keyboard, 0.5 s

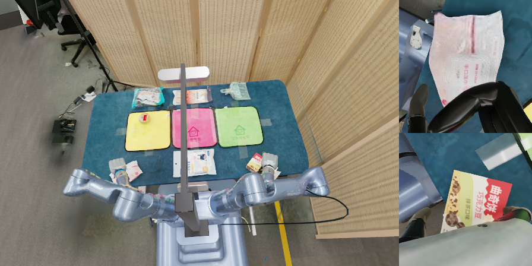R 329 1165 388, -23 97 5, 43 6 90, 104, tips 4 67 145, 4 161 145, -14 84 91, -31 83 84, -45 82 69. L -454 1180 364, 16 99 4, -50 4 86, 102, tips 12 64 141, 20 157 143, 32 81 98, 42 80 77, 56 83 63. Camera 1236, -2 89 46, 100 2 0

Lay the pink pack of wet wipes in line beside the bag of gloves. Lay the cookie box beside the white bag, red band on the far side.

R> d16 f1 w2 i1 e8 j1
